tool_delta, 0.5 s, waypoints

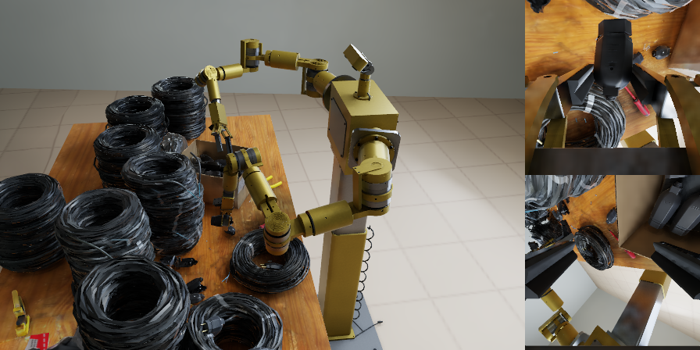R -160 1059 1710, 20 73 -65, 33 57 75, 91. L -142 1161 1378, -11 94 33, 7 -32 94, 46. Camera 1326, 0 56 83, 100 0 0

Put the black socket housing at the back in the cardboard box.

R425430517516486500499 L461596464477492507484
